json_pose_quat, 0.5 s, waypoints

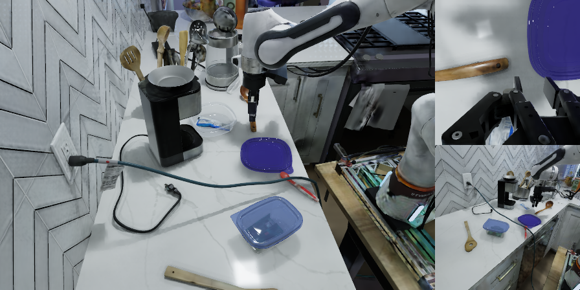R 435 -313 87, -1 11 -99, 37 92 10, 34. Camera 730 491 688, -15 -74 -66, -98 21 0
{"arm": {"position": [0.435, -0.313, 0.087], "rotation": [0.014, -0.189, -0.980, -0.052], "gripper": 0.034}}

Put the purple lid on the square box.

{"arm": {"position": [0.391, -0.283, 0.080], "rotation": [-0.010, -0.149, -0.987, -0.061]}}
